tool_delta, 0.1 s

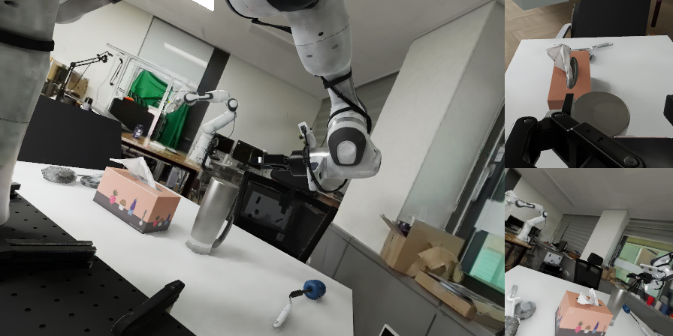R 19 15 831, -85 38 36, 40 3 92, 84. Camera 341, 2 4 100, 92 -40 0

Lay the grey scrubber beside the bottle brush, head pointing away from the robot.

R545482536516484494499
